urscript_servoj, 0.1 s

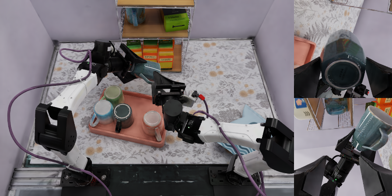R joints 64 81 47 31 60 100, 292 7 289, 100 8 -2, -3 11 -99, 61. L joints -16 94 76 -20 30 -66, 396 76 225, 52 -66 -54, 31 -45 84, 78. Camera -185 26 975, 50 2 -86, 0 -100 -3
servoj([1.1211, 1.4188, 0.8183, 0.5416, 1.0472, 1.7438]) # right
rq_move(84) # right
servoj([-0.2770, 1.6481, 1.3297, -0.3547, 0.5303, -1.1598]) # left
rq_move(35) # left

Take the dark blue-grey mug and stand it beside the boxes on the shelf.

servoj([1.1302, 1.4402, 0.8259, 0.5412, 1.0672, 1.7489]) # right
rq_move(85) # right
servoj([-0.2603, 1.6119, 1.2827, -0.0778, 0.6807, -1.2961]) # left
rq_move(150) # left
